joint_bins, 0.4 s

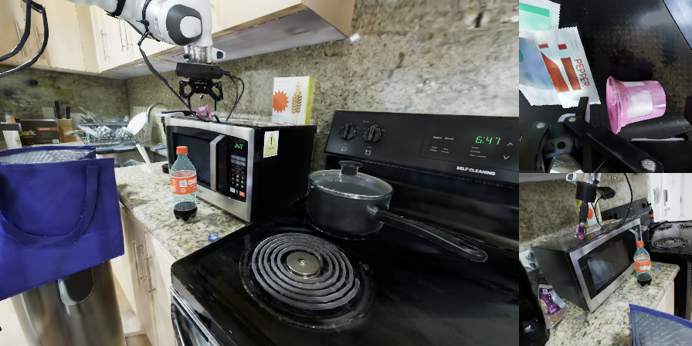R joints 3 35 18 -58 5 113 -36, 767 257 323, 25 33 -91, -79 61 0, 88. Camera 325 -461 329, 70 65 -29, 69 -72 5

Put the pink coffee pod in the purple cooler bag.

129 129 127 130 127 127 130 126
